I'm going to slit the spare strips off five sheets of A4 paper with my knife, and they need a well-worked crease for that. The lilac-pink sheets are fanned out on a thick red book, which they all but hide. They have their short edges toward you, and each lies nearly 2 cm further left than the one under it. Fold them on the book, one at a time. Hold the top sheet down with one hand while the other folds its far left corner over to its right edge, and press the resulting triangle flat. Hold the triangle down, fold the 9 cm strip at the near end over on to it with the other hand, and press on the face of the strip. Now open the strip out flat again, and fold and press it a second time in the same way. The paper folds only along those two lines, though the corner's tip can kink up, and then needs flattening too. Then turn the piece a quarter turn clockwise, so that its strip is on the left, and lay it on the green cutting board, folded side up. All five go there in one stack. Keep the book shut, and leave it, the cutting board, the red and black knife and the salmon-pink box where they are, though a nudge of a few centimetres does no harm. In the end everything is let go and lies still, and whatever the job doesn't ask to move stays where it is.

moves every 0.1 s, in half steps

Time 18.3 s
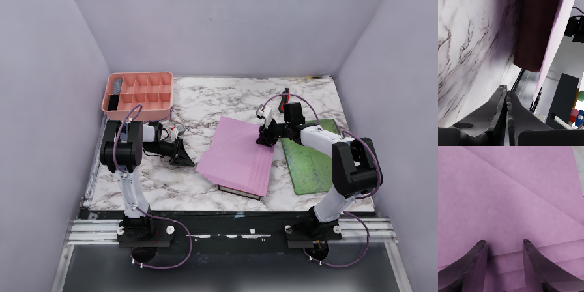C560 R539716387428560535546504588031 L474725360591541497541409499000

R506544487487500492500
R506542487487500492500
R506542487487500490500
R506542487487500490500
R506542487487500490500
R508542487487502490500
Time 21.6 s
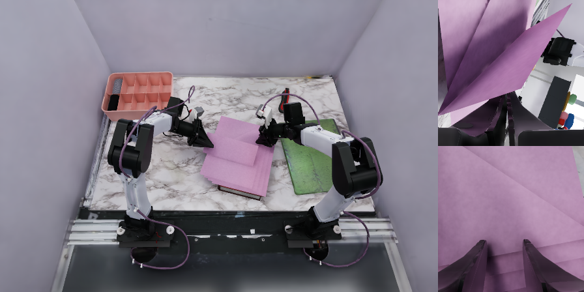C560 R539716388428560535546504589031 L495709373590544495544411504000

R508542487487502490500 L559508525511488529500
R508542485487502490500 L563504528514486534500
R508542487487502490500 L561506529514482538500
R508542485487502490500 L546502534514482532500
R508542487487502490500 L558504525514482536500
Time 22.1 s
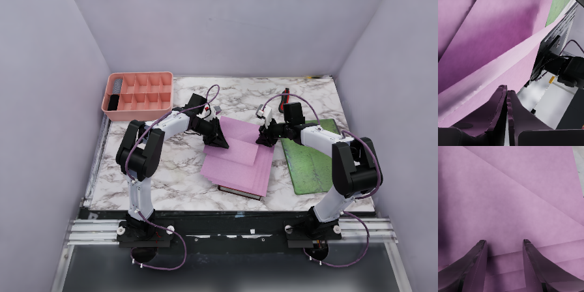C560 R539716388428560535546504589031 L510710372581559497559419499000

R508542485487502490500 L560512521509480539500
R508542485487502490500 L544514523508480535500
R508542485487502490500 L523532525503482527500
R508542485487502490500 L495552524495484522500
R508542487487502490500 L483560528494484519500
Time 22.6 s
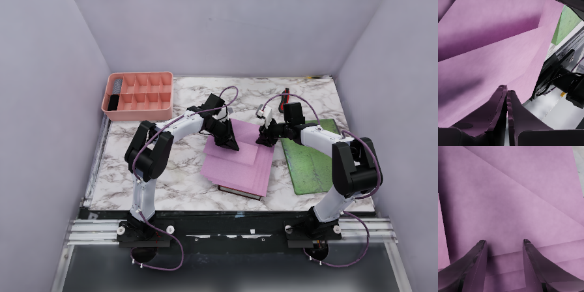C560 R539716388428560535546504589031 L519712371572569499569428498000

R508544485487502490500 L485554528494486515500
R508542485487502490500 L481544526498486516500
R508542485487502490500 L477534524502486516500
R508542485487502490500 L473536523504486517500
R508542485487502490500 L473536523504488517500
